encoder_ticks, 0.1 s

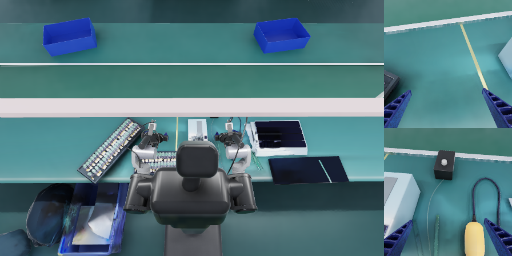R joints -10 -9 -7 -139 -15 86 -92, 437 -226 149, 81 12 -57, 15 -99 1, 103. L joints -8 8 6 -138 14 83 93, 439 214 140, 81 -13 -58, -16 -99 0, 103. Camera -196 -1 1316, 49 -1 -87, 0 -100 1
1937,1951,1969,465,1878,3028,997,103,1959,2141,2119,482,2204,2990,3102,103

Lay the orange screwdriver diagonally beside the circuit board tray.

1914,1941,1957,469,1875,3092,1013,80,1959,2141,2119,482,2204,2990,3102,103
